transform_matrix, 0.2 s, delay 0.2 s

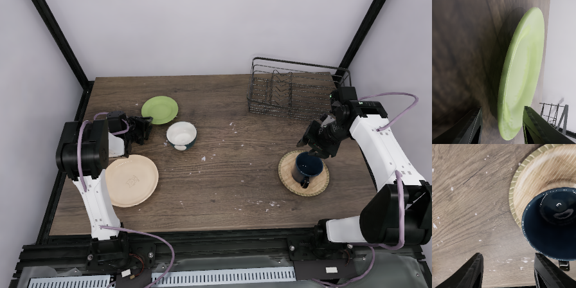R 266 -273 167, 21 29 -93, -49 -79 -36, 40. L 493 260 23, 79 -41 -46, 40 -21 89, 31. Camera -152 34 860, 54 -3 -84, -5 -100 1
right matrix: 0.845 -0.492 0.211 0.266 -0.535 -0.794 0.288 -0.273 0.026 -0.356 -0.934 0.167; gripper: 0.040
left matrix: 0.463 0.404 0.789 0.493 0.886 -0.209 -0.413 0.260 -0.002 0.890 -0.455 0.023; gripper: 0.031

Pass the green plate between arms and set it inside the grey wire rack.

right matrix: 0.794 -0.476 0.377 0.281 -0.607 -0.652 0.455 -0.217 0.029 -0.590 -0.807 0.191; gripper: 0.049
left matrix: 0.464 0.416 0.782 0.500 0.886 -0.210 -0.413 0.256 -0.007 0.885 -0.466 0.021; gripper: 0.032
